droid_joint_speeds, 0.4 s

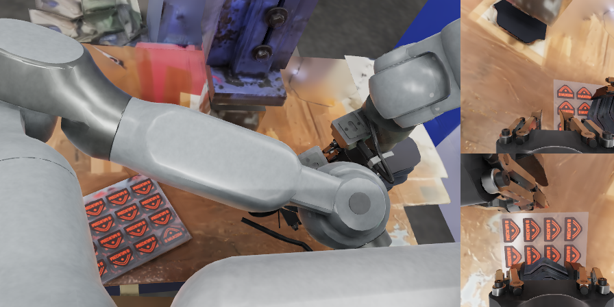R joints 73 71 -138 120 57 -22 -26, 362 -239 29, 5 -15 -99, 94 34 0, 61. L joints 168 81 -109 -117 -132 -46 -83, 325 -145 52, 48 -23 -85, 31 -86 41, 28. Camera -6 192 714, 52 -29 -81, -16 -96 24

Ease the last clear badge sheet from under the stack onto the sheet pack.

[0.00, 0.00, 0.00, 0.00, 0.00, 0.00, 0.00, 0.33, 0.02, 0.09, 0.03, 0.13, -0.04, 0.01, 0.07, 0.68]
